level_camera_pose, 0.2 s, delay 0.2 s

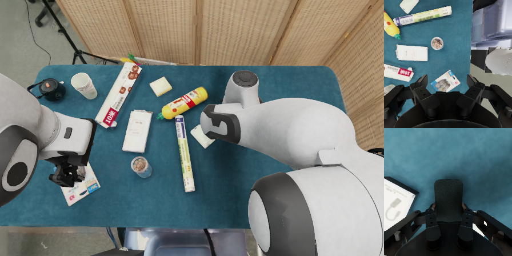R 142 827 364, 0 100 -1, -50 -1 -87, 45. L -276 550 150, 2 100 -1, -5 -1 -100, 85. Camera 855, 0 92 40, 100 0 0
R536707341500600499450499413045 L431638287502600499495499400085

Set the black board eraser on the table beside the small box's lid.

R535707342500600500450500413005
